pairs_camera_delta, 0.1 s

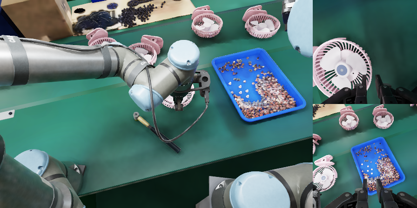R 337 -193 471, 11 6 99, 99 7 -12, 19. L 80 -10 746, 6 36 93, 2 93 -36, 20. Camera 738, -7 -52 -85

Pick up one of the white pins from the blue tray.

R: grip=+1 | L: position x=-24 y=-7 z=+8 rotation rx=-4.6 ry=+2.0 rz=+0.2 grip=+1
